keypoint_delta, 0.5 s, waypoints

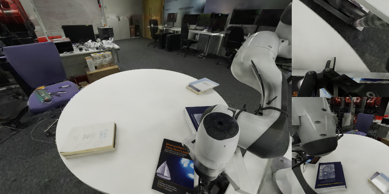R 200 549 171, 11 99 -1, -31 2 -95, 87. Camera 562, -2 60 80, 100 3 0

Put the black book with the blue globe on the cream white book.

R487508483486503496486499505
